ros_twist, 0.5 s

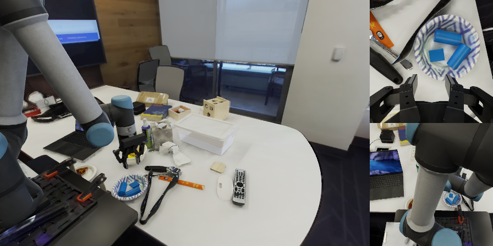R 381 -77 112, -5 -1 -100, -94 35 5, 45. Camera -52 -639 641, 75 48 -45, 52 -85 -4

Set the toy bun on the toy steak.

twist: {linear: {x: 0.066, y: 0.066, z: 0.067}, angular: {x: -0.04, y: 0.10, z: -0.38}}
gripper: {position: 0.045}
